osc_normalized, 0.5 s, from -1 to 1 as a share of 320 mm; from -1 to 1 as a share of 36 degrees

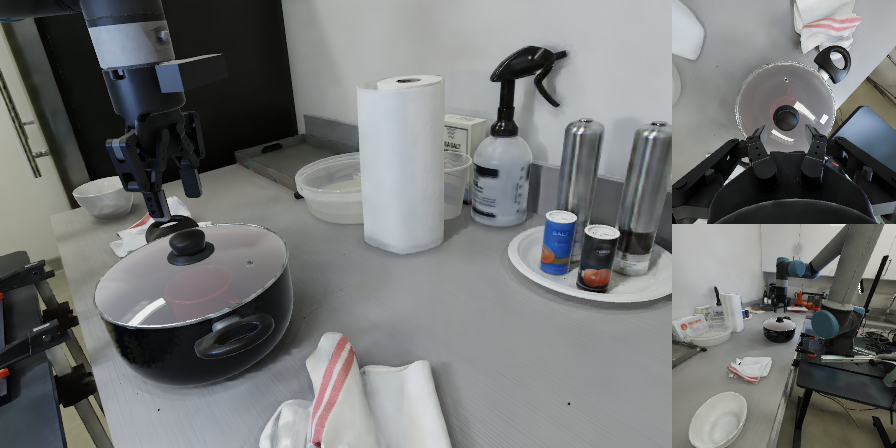R 380 -158 206, 0 0 -100, -79 -61 0, 60. Camera 256 -678 387, 51 74 -43, 79 -60 -10

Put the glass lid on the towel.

[0.000, 0.001, -0.006, 0.000, 0.000, 0.000, -0.42]
